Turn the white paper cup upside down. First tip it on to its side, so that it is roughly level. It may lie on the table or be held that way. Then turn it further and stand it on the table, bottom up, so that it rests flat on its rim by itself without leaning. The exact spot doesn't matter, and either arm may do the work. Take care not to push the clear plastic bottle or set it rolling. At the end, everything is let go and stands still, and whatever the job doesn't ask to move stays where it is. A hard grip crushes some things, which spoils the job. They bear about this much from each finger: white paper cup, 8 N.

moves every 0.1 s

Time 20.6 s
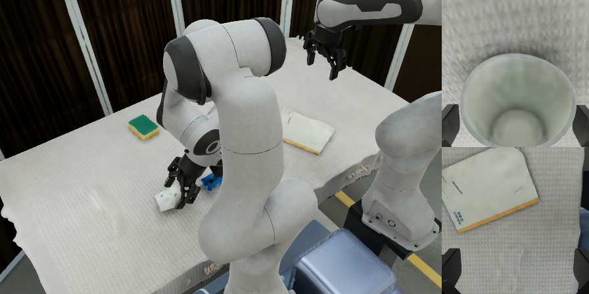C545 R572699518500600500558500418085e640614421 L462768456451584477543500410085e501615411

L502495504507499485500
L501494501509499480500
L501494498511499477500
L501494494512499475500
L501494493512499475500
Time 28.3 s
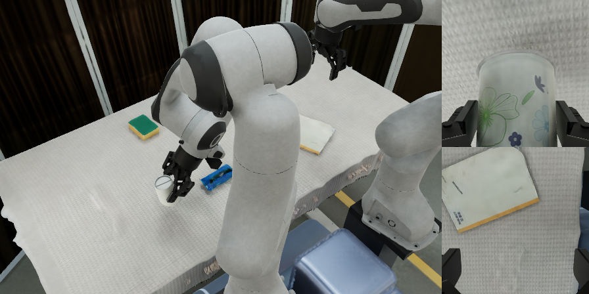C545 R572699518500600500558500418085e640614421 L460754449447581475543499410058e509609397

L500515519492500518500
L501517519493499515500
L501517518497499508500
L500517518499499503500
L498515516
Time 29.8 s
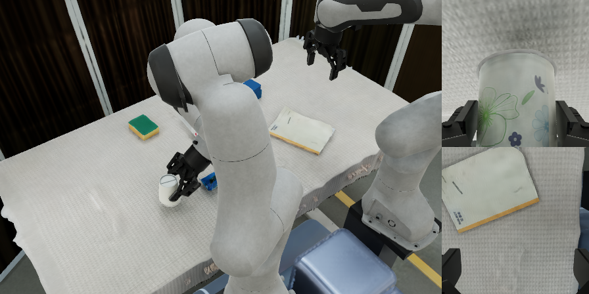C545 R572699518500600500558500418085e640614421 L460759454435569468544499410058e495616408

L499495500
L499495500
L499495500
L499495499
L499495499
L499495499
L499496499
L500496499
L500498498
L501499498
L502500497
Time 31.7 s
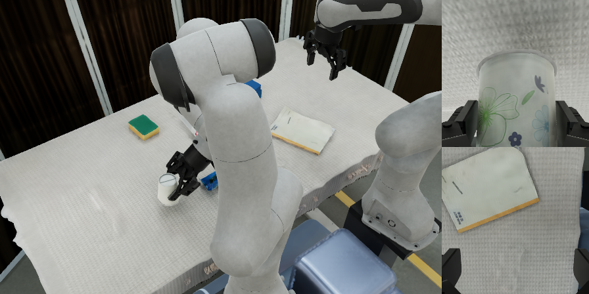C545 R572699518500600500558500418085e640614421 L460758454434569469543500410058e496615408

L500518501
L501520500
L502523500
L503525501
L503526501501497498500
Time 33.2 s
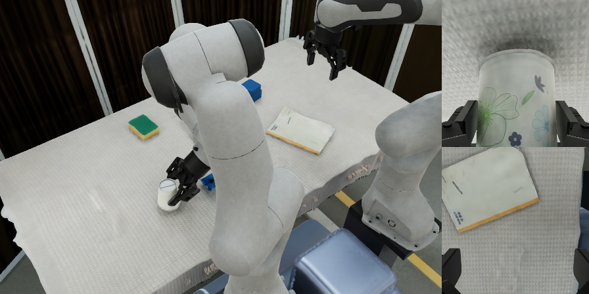C545 R572699518500600500558500418085e640614421 L459764454433568470542502409058e491618412

L503514502
L504512499
L504508498
L503503498
L501499499
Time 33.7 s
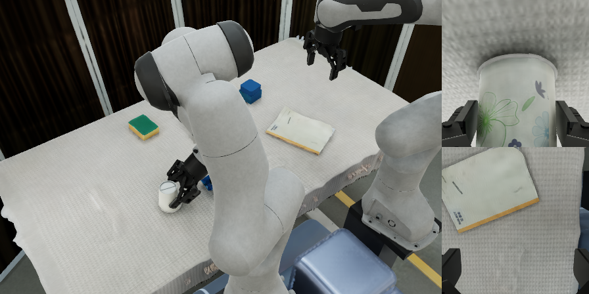C545 R572699518500600500558500418085e640614421 L460767454435569468544500410058e488622414

L501498499
L501498499
L501498499
L501498498
L501498498
L501498498
L501498498
L501498498
L501498498
L501498498500501499528
L501498498500501499528
L500497498500500500526
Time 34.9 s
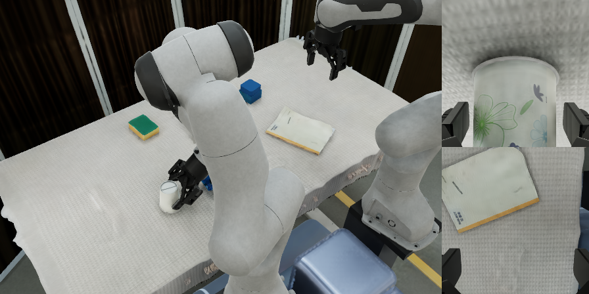C545 R572699518500600500558500418085e640614421 L461768454435570469543500410071e488622414

L497496499500500501514
L496495500
L497495500
L498497500
L499499499
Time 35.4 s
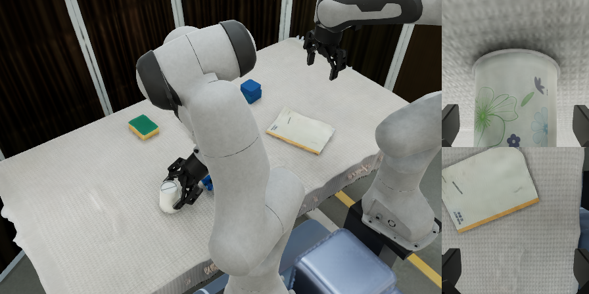C545 R572699518500600500558500418085e640614421 L460767454435569469543501410085e489621414

hold
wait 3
L507493503
L513486506
L522474510
L528463514
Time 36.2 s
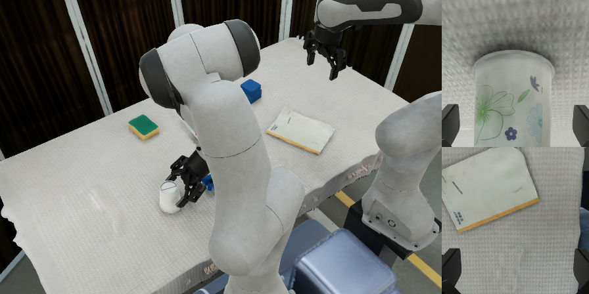C545 R572699518500600500558500418085e640614421 L462765455436570468544500410085e490620413

L530451516
L531444516
L529438513499502502500
L527436511499502503500
L518453505499502503500
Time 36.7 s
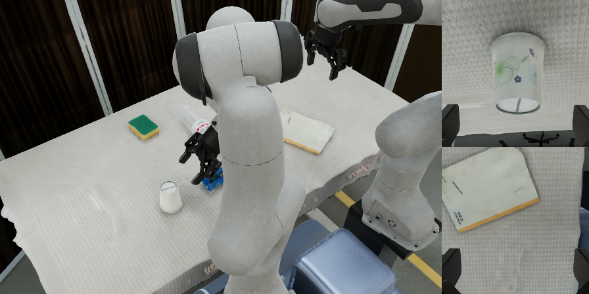C545 R572699518500600500558500418085e640614421 L474748462437571469544500410085e507612405

L510470500499501503500
L505487496
L504498494
L505502495497499498500
L505502497497499498500
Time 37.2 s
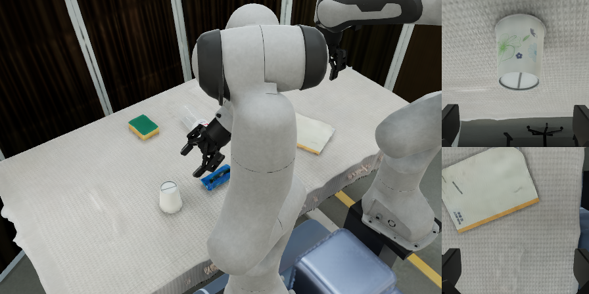C545 R572699518500600500558500418085e640614421 L475741462434569470543502410085e515609399

L504501499
L503501501
L503501502
L503501503
L503501503
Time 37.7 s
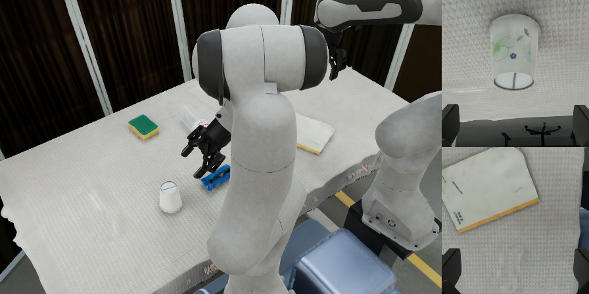C545 R572699518500600500558500418085e640614421 L476741461434569469543500410085e515609399

L502501503
L501501503
L501501503
L500501502
L501502501
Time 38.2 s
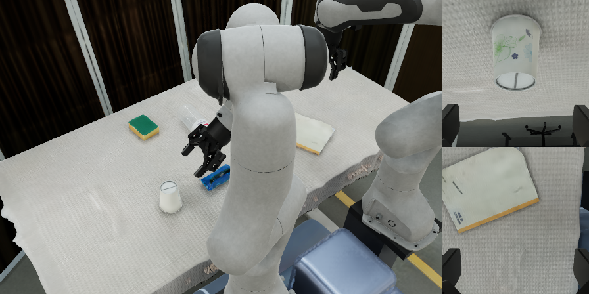C545 R572699518500600500558500418085e640614421 L476740462434569469543500410085e515609400

L500502500
hold
hold
hold
hold
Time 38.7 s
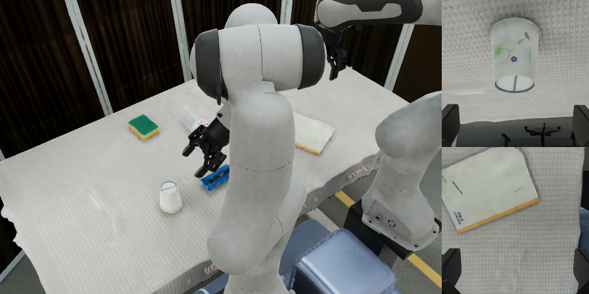C545 R572699518500600500558500418085e640614421 L476741462435569468543500410085e515609400

hold
hold
hold
hold
hold
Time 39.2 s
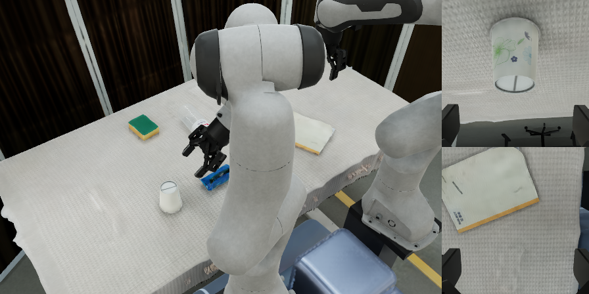C545 R572699518500600500558500418085e640614421 L476741462435569468543500410085e515609400

hold
hold
hold
hold
hold
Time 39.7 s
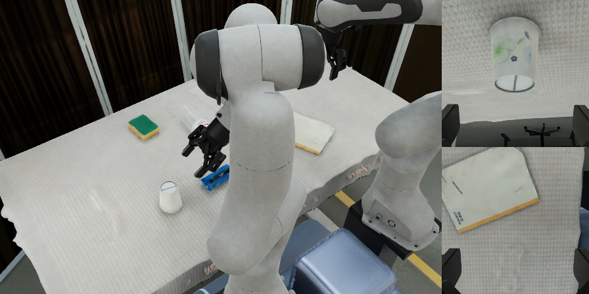C545 R572699518500600500558500418085e640614421 L476741462435569468543500410085e515609400

done
